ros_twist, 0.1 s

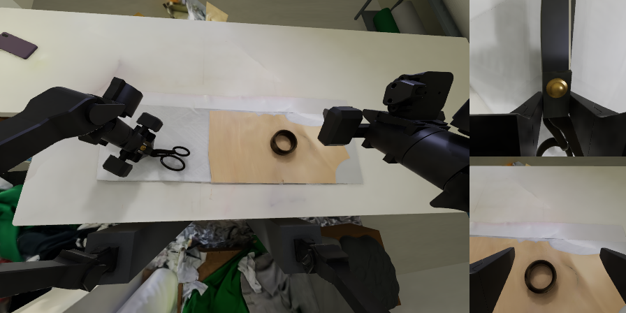R 347 -302 273, 75 3 -66, 3 -100 -2, 86. L 325 205 48, -4 0 -100, 89 -45 -4, 19. Camera 193 -45 539, 23 -7 -97, -2 -100 7

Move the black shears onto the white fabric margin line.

right_twist: {linear: {x: 0.000, y: 0.000, z: 0.000}, angular: {x: 0.00, y: 0.00, z: 0.00}}
right_gripper: {position: 0.086}
left_twist: {linear: {x: 0.024, y: 0.056, z: -0.003}, angular: {x: -0.04, y: 0.01, z: -0.68}}
left_gripper: {position: 0.000}
